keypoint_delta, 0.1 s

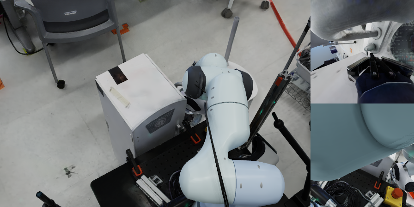R 54 1398 904, -60 67 44, 49 74 -45, 0. Camera 1068, 0 84 55, 100 0 0

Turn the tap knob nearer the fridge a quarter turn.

R499499500498496501503503498
